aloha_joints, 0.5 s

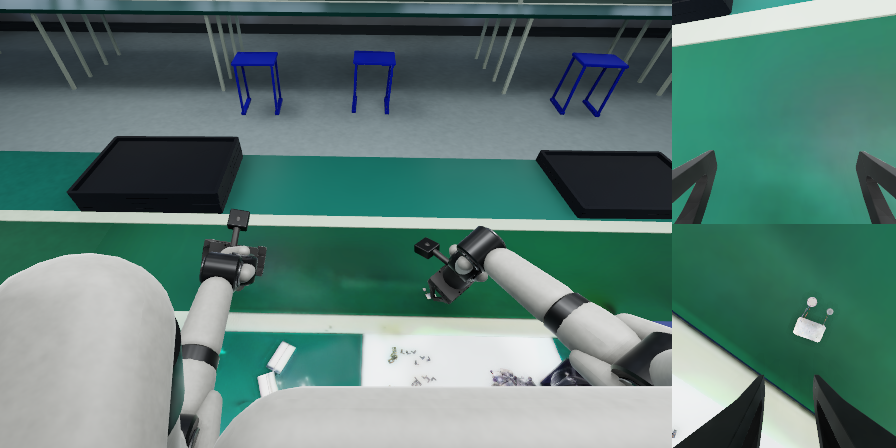R joints -12 28 -28 -89 -3 62 -32, 502 -193 60, 17 13 -98, 62 -78 0, 31. L joints 6 15 1 -96 0 40 1, 580 295 108, 71 16 -68, 1 -97 -23, 89. Torso joints 720. Base. Camera 63 59 741, 70 -1 -71, 0 -100 1
[0.108, 0.258, 0.018, -1.680, -0.005, 0.706, 0.009, 0.99, -0.211, 0.483, -0.495, -1.550, -0.059, 1.080, -0.555, 0.34, 0.720, 0.000, 0.000, 0.000]

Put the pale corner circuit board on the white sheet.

[0.108, 0.258, 0.018, -1.680, -0.005, 0.706, 0.009, 0.99, -0.283, 0.938, -0.816, -1.784, -0.174, 0.758, -0.791, 0.33, 0.720, 0.000, 0.000, 0.000]
